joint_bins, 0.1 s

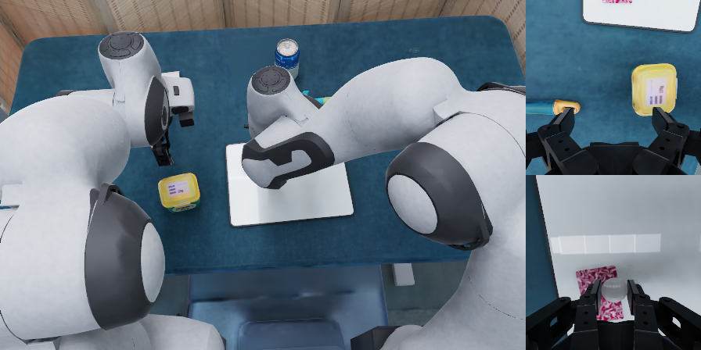R joints 18 22 16 -130 -12 151 87, 443 51 56, 0 1 -100, -100 -1 0, 28. L joints -5 -6 8 -148 1 142 38, 437 278 160, 0 -1 -100, -98 -18 1, 85. Camera -36 58 1054, 41 1 -91, -1 -100 -1

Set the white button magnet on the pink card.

130 132 127 132 127 128 130 36 129 128 129 128 128 128 130 254
